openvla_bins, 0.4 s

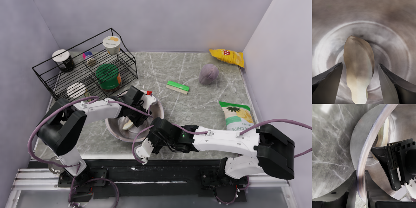R -23 135 802, -63 19 76, -53 -81 -24, 15. L -89 71 921, 35 18 92, 62 69 -37, 64. Camera 861, 2 -51 -86

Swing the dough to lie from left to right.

128 128 128 128 128 128 20 128 128 128 128 128 128 161
